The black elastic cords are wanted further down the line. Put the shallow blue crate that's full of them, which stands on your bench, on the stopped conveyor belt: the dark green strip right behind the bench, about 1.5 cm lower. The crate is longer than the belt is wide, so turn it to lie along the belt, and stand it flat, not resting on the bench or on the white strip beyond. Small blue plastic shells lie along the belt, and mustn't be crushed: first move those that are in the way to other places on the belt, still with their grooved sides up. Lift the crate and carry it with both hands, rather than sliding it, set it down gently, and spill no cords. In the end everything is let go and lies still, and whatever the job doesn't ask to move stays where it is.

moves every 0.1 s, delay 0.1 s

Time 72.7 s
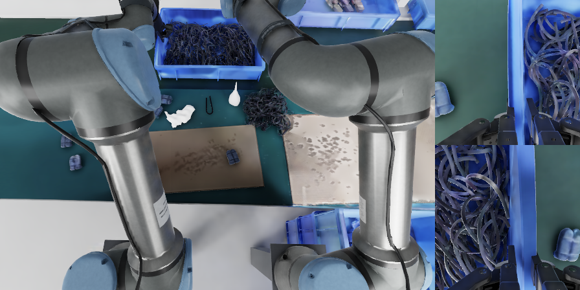C569 R541682430500600500600500499015 L442681433501594534600500499015

R500502500500500500533 L500500501500500500533
R500501499500500500533 L500499501500500500533
R500500499500500500533 L500499501500500500533
R500500499499500500522 L500500499500500500525
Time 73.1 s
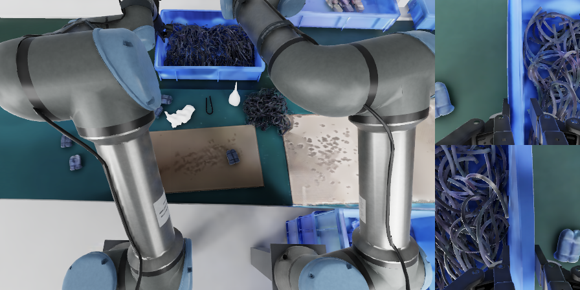C569 R541682430500600500600500499039 L442681433500594534600500499035

R500499501500500500509 L500500500500500500513
hold
hold
hold
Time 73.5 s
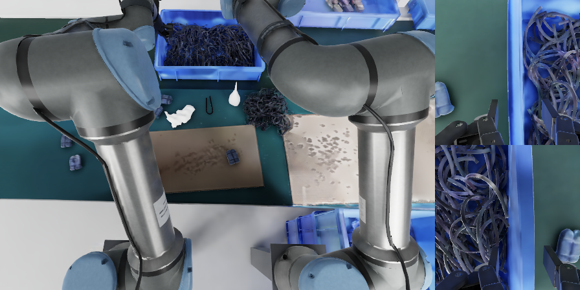C569 R541682430500600500600500499048 L442681433500594534600500499048

hold
R500488500 L500488500
R500476500 L500476500
R500453498 L499452498
R501438496 L498439496
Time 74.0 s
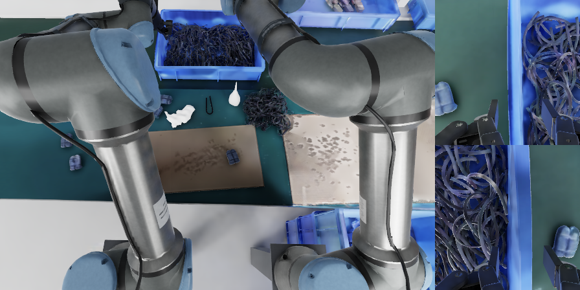C569 R541676429501600499600499499048 L442674433501594534600500499048

R506431481500500500522 L493432481501500500522
R510433467500500500522 L489435467501500500522
R515446453500500500535 L484448452500500500536
R516457449501500500521 L482459449500500500524
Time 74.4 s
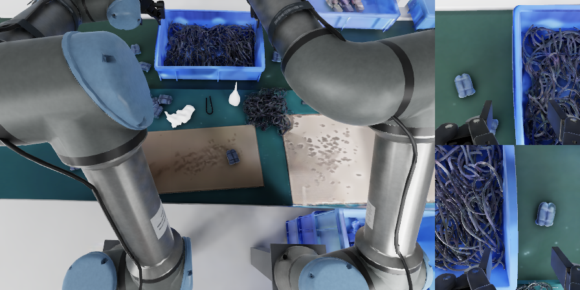C569 R544652420501600499600499499070 L439651423500594534600500499070

R513474458501500500517 L485475458500500500517
R509480470501500500507 L490482470500500500510
R504491487 L496493487
R502495494 L498497494
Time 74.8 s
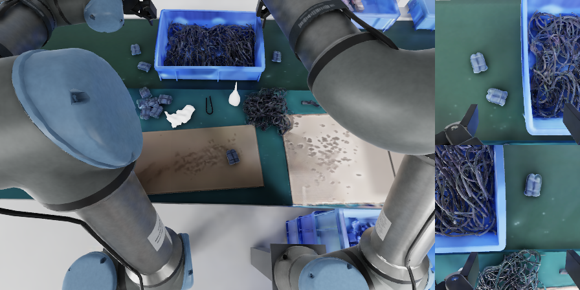C569 R548645407501600500600499498087 L434643411500594534600500499087

hold
hold
hold
hold
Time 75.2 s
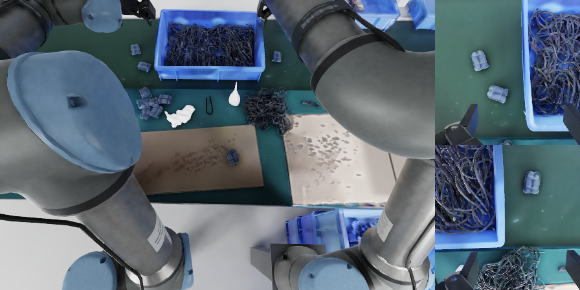C569 R548645407501600500600499498087 L434643410500594534600500499087

hold
hold
hold
hold
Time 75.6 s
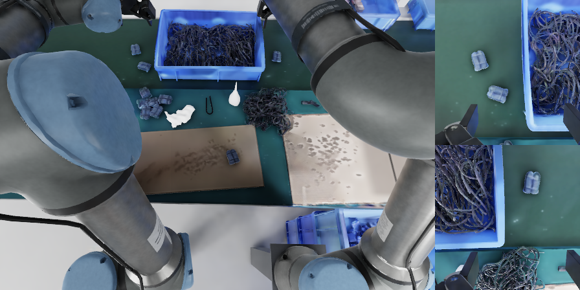C569 R548644407501600500600499498087 L434643411500594534600500499087

hold
hold
hold
hold
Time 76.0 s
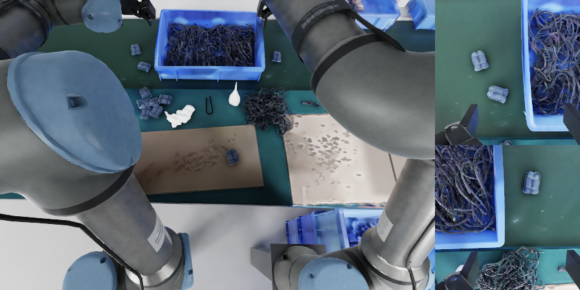C569 R548644407501600500600499498087 L434643410500594534600500499087

done
